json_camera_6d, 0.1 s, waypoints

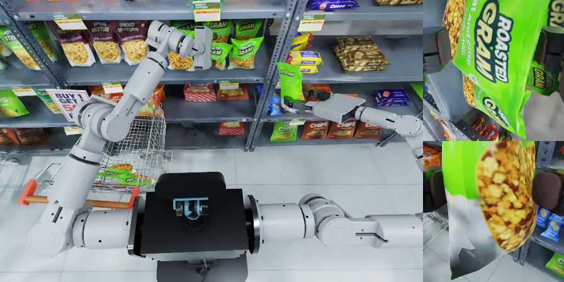R 383 -211 1084, -54 -36 76, 83 -38 40, 68. L 9 -443 1137, 20 -33 92, 8 -93 -35, 101. Camera 928, 1 -51 -86
{"right": {"position": [0.383, -0.211, 1.084], "rotation": [-0.144, -0.848, -0.510, 0.830, -0.384, 0.405], "gripper": 0.068}, "left": {"position": [0.009, -0.443, 1.137], "rotation": [-0.977, -0.147, 0.154, 0.085, -0.933, -0.350], "gripper": 0.101}}

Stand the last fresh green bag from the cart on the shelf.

{"right": {"position": [0.380, -0.211, 1.081], "rotation": [-0.144, -0.848, -0.511, 0.829, -0.385, 0.405], "gripper": 0.056}, "left": {"position": [0.008, -0.443, 1.139], "rotation": [-0.978, -0.150, 0.146, 0.091, -0.934, -0.347], "gripper": 0.101}}
